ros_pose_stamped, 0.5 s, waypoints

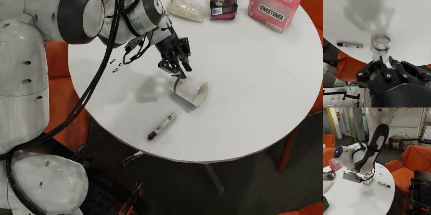R 591 -17 99, -1 -57 -82, 100 0 -1, 30. Camera -85 -378 1162, 42 28 -86, 56 -83 0
pose: {position: {x: 0.5910, y: -0.0171, z: 0.0986}, orientation: {x: 0.674, y: 0.675, z: -0.214, w: 0.210}}
gripper: {position: 0.0296}

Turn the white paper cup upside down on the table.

pose: {position: {x: 0.5884, y: -0.0175, z: 0.0886}, orientation: {x: 0.674, y: 0.675, z: -0.214, w: 0.210}}
gripper: {position: 0.0690}
